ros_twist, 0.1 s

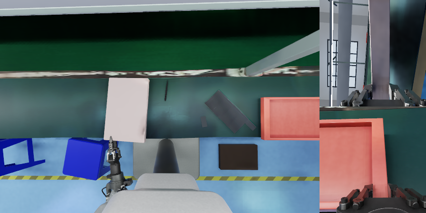R 180 -793 54, 59 0 -81, 0 -100 0, 28. L 158 271 53, 99 13 -10, -9 -11 -99, 30. Camera 296 0 849, 2 4 -100, -1 -100 -4

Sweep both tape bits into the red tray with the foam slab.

right_twist: {linear: {x: -0.089, y: 0.091, z: 0.012}, angular: {x: 0.03, y: -0.07, z: 0.00}}
right_gripper: {position: 0.000}
left_twist: {linear: {x: 0.055, y: -0.040, z: 0.039}, angular: {x: -0.28, y: 0.17, z: -0.39}}
left_gripper: {position: 0.000}
